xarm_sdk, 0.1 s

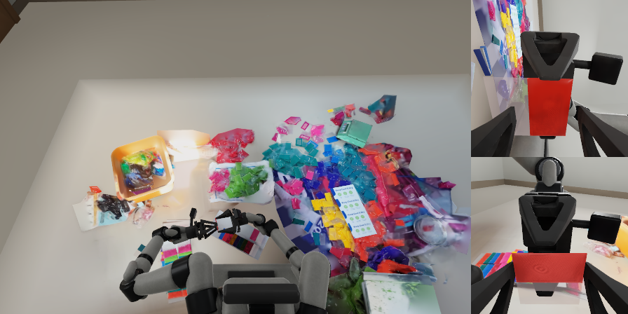R 357 143 215, -24 97 0, 97 24 8, 61. L 350 159 214, 23 -97 0, -6 -1 100, 55. Camera -89 49 1465, 55 1 -83, 0 -100 -2
right.set_servo_cartesian([357.4, 143.5, 214.9, 89.1, -85.3, -165.2])
right.set_gripper_position(575)
left.set_servo_cartesian([349.7, 159.4, 213.6, 89.9, -3.4, 13.6])
left.set_gripper_position(516)

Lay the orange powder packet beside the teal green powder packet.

right.set_servo_cartesian([355.5, 145.8, 214.2, 96.9, -85.5, -172.8])
right.set_gripper_position(531)
left.set_servo_cartesian([352.1, 157.3, 213.6, 89.8, -4.0, 14.0])
left.set_gripper_position(466)
